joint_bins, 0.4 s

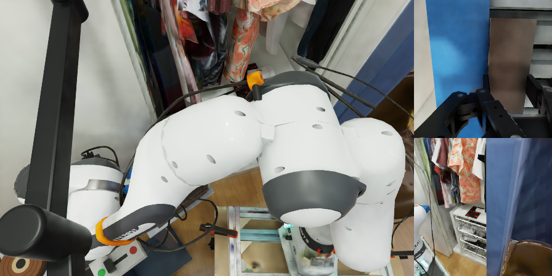R joints 82 24 9 -108 -7 132 -34, 629 -5 163, 0 0 -100, -62 78 0, 45. Camera 322 146 968, 1 -45 -89, -100 -2 0

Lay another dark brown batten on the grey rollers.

127 129 129 129 127 129 129 15
